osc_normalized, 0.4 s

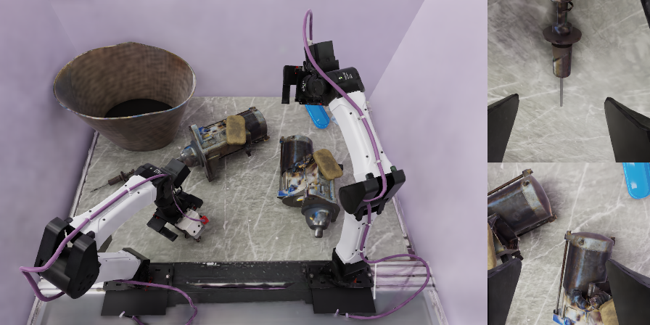R 449 -175 312, 70 9 -71, 4 -100 -8, 88. L 161 202 82, -15 -21 -97, -84 55 1, 88. Camera -165 20 960, 52 -3 -86, -1 -100 3

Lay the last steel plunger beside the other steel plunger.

[0.000, 0.000, 0.000, 0.000, 0.000, 0.000, -1.00, -0.005, -0.023, -0.118, 0.002, -0.007, -0.031, -0.65]
